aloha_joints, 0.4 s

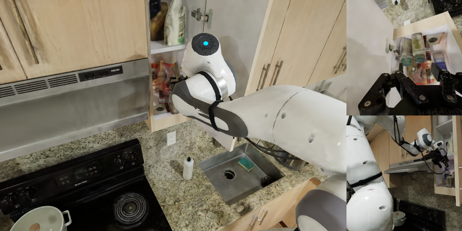R joints -22 -22 29 -122 -6 141 28, 600 75 835, 64 -16 -75, 25 97 1, 62. Camera -85 388 1282, 74 -28 -61, -34 -94 1
[-0.391, -0.388, 0.512, -2.135, -0.102, 2.465, 0.494, 0.71]

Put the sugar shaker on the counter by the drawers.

[-0.432, -0.359, 0.544, -2.123, -0.107, 2.456, 0.498, 0.71]
